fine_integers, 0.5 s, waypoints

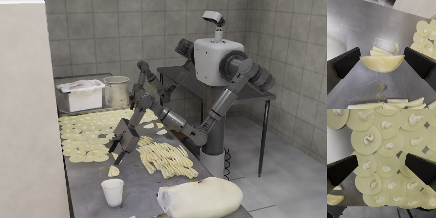R 406 -425 62, 29 1 -96, -1 -100 -1, 94. L 686 264 99, 48 -14 -87, 7 -98 19, 87. Camera 942 1679 862, -32 -88 -34, -94 34 0
40599,-42518,6244,-30972,209,-4565,9400,68599,26354,9921,28732,1720,7282,8703

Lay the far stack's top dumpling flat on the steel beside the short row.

40602,-42528,6248,-30970,216,-4567,9400,68599,26377,11868,28667,1778,7267,8454
